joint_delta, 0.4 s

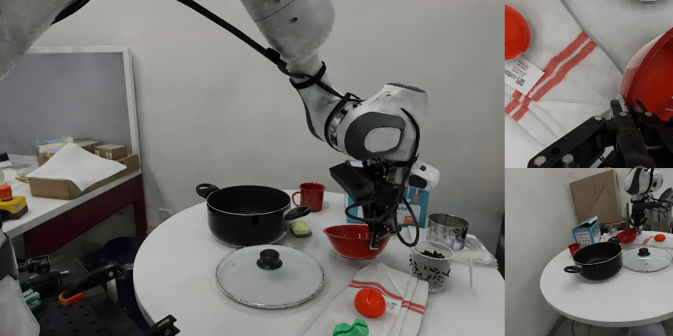R joints -22 48 4 -93 8 143 10, 665 -203 90, 9 13 -99, 57 81 16, 5. Camera 13 -484 440, 68 69 -26, 71 -70 0

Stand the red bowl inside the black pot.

R512370504477493392501495
